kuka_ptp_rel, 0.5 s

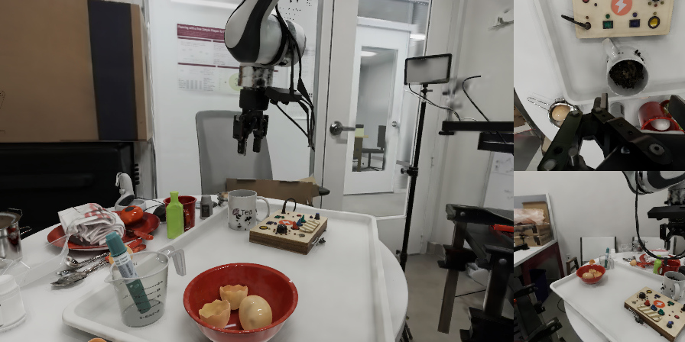R joints 8 42 -29 -98 26 139 -26, 670 -208 218, 11 -5 -99, 12 99 -3, 68. Camera 344 485 306, 39 -90 -18, -92 -40 2

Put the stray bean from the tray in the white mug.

PTP_REL {A1 0.03, A2 -0.64, A3 0.08, A4 -0.57, A5 -0.59, A6 0.25, A7 0.26}
GRIP(82.6)
